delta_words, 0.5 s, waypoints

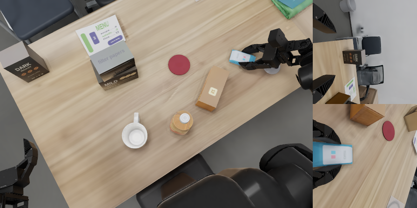R 360 855 391, -63 74 23, 33 0 94, 51. L -432 661 40, -29 27 92, 95 1 30, 94. Camera 874, 0 97 22, 100 0 0

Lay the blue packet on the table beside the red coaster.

R up 14 near 1 tipaway 0 close 42
